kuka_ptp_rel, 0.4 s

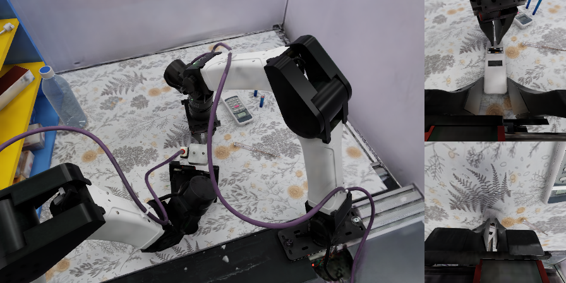R joints 29 113 80 -45 7 35, 331 -117 31, 23 -2 -97, -10 -100 0, 12. L joints -74 113 44 38 -44 -23, 227 -73 23, 85 -39 -37, -41 -91 0, 55. Camera -137 3 702, 55 -17 -82, -31 -95 0

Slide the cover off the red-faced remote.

R: PTP_REL {A1 0.24, A2 0.20, A3 0.07, A4 -0.25, A5 -0.01, A6 0.05}
R: GRIP(11.6)
L: GRIP(39.9)
